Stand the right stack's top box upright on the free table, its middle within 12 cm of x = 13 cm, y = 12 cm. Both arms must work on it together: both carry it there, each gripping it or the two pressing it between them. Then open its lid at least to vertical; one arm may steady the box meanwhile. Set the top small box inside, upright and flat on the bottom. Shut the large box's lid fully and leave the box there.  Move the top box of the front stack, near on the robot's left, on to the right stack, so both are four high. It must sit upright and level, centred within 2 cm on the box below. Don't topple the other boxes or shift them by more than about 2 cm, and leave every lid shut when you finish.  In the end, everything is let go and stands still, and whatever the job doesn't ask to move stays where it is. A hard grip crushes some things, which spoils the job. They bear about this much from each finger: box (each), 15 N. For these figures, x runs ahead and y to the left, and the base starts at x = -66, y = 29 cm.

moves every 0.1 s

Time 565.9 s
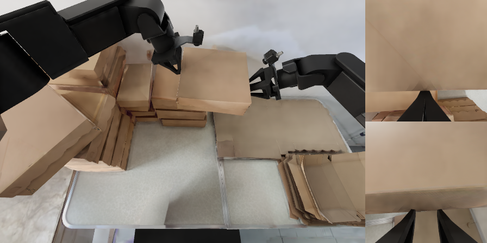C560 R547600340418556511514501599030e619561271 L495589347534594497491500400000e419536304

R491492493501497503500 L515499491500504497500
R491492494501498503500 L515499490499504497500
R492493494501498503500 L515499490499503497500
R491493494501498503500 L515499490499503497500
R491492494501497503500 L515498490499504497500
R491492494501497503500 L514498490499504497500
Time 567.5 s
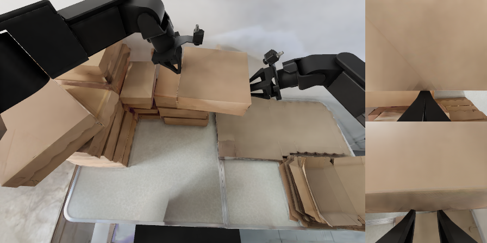C560 R550601340418556511514501599030e622562271 L498591348535594497490500401000e422537305

R491494495501498502500 L514498491499503497500 B489485520
R491494495501498502500 L515499491499503497500 B489485520
R491494494501498503500 L515499491499503497500 B489485520
R491494493501498503500 L514499491499503497500 B490485520
R491494494501497503500 L514498491499503497500 B490485520
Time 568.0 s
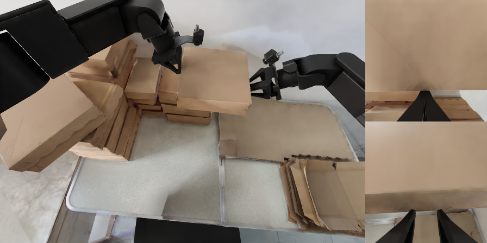C560 R547601341418556510512501599030e620562274 L495590348535594497491500400000e420537304

R491493494501497503500 L514498491499503497500 B490485520
R491494495501498503500 L514498491499503497500 B490485520
R491495495501498502500 L514499491499503497500 B489485520
R491495495501498502500 L515499491499503497500 B489486520
R491495494501498503500 L514498491499503497500 B489486520
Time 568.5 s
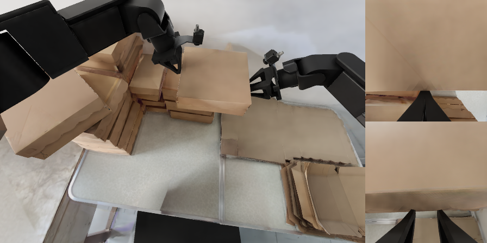C559 R547601340418556511514501599030e620562272 L496591348535594497490500401000e419538306

R491495494501498503500 L514498491499503497500 B490486520
R491494494501498502500 L514498491499503497500 B490485520
R491494495501498502500 L514498491499503497500 B490485520
R491494494501497503500 L514499490499503497500 B490485520
R491493494501497503500 L514499490499504497500 B489485520
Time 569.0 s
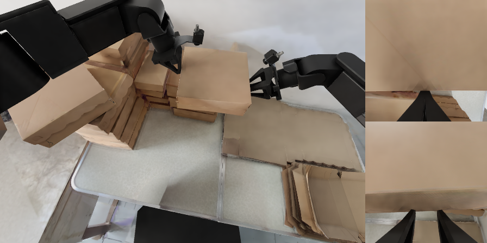C559 R545600339418556511513501599030e617561270 L493590347535594497490500400000e417536304

R491495495501498503500 L514498491499504497500 B489485520
R491496495501498503500 L514498491499503497500 B489485520
R491496495501498502500 L514499491499503497500 B489485520
R492495495 L514499491499503497500 B490485520
R491495495501498503500 L514498491499503498500 B490486520
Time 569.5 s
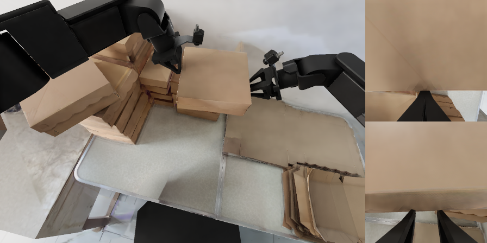C560 R553598338418556511513500599030e626559270 L502588346535594497490500401000e425534304

R491495494501498503500 L514498491499503498500 B490486520
R491494495501498502500 L514499490499503497500 B490486520
R491494496501498502500 L515500490499503497500 B489486520
R491494495501498503500 L514499490499504497500 B489485520
R491495494501498503500 L514498491500504498500 B489485520
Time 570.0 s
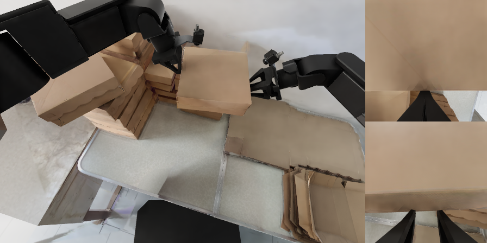C560 R546601339418556511513500599030e619562270 L495591346535594497490500400000e419537304

R491494494501498503500 L514499491499503498500 B492489515
R491493495501498503500 L514499491499503497500 B494493509
R491493495501498503500 L514499490499504497500
R491493495501498503500 L514499490499503497500
R491493495501498503500 L514499491499503497500
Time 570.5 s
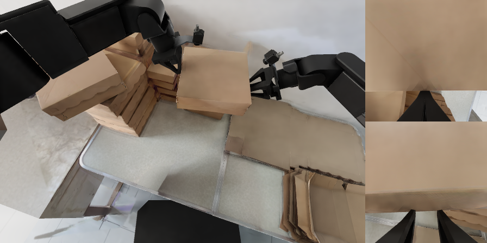C560 R551602339418556512515500599030e623563269 L499591348535594496489500401000e422538306

R491493495501498503500 L514499491499503497500
R491493495501498503500 L514498491499503497500
R488495480501498503500 L512499477499504497500
R485496465501499503500 L509501463499504497500
R483496456501497503500 L507502456499506497500
R483494455501496503500 L506506452498507497500
R484492458502497503500 L505504452498506497500
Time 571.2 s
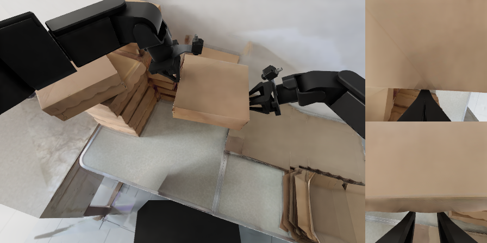C560 R548605326419557513517502598030e627565259 L498592337535594497488501401000e416540302

R485490461503497503500 L505503454498506497500
R483490460502498503500 L504504453498506497500e484505489
R483493456502498503500 L505504451498506497500e485504489
R482491457502496503500 L504504452498507498500
R483494458502497503500 L505508453498506497500
